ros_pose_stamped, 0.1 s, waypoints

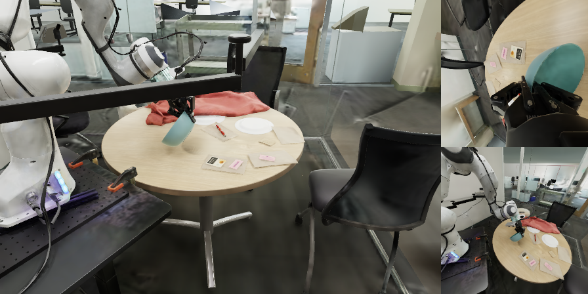R 539 -81 143, 19 -53 -83, -29 78 -56, 8. Camera -281 -802 632, 71 51 -49, 58 -82 0
pose: {position: {x: 0.5392, y: -0.0806, z: 0.1435}, orientation: {x: -0.168, y: 0.942, z: -0.288, w: 0.050}}
gripper: {position: 0.0081}

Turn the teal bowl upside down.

pose: {position: {x: 0.5305, y: -0.0791, z: 0.1669}, orientation: {x: -0.149, y: 0.883, z: -0.440, w: 0.075}}
gripper: {position: 0.0001}
